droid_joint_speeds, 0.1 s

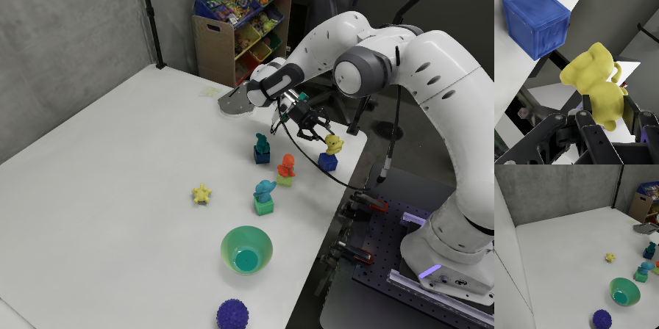R joints -24 63 -4 -71 -18 73 -144, 376 -301 157, -90 8 -43, -40 -57 72, 36. Camera 257 523 892, 32 -58 -75, -88 -47 0

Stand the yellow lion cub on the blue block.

[0.01, 0.08, 0.00, 0.05, -0.01, 0.02, 0.02, 1.00]
